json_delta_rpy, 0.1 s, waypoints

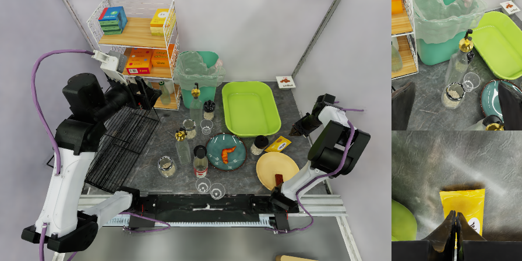R 325 -450 64, 26 -5 -97, -81 -55 -18, 0. L 289 180 432, 85 -51 -16, -48 -86 20, 84. Camera -114 17 859, 50 2 -86, 0 -100 -2

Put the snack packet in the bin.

{"right": {"position": {"x": 0.7, "y": 0.3, "z": 0.2}, "rotation": {"roll": 0.4, "pitch": 0.2, "yaw": 0.1}, "grip": 0.63}, "left": {"position": {"x": 0.0, "y": -0.1, "z": 0.2}}}
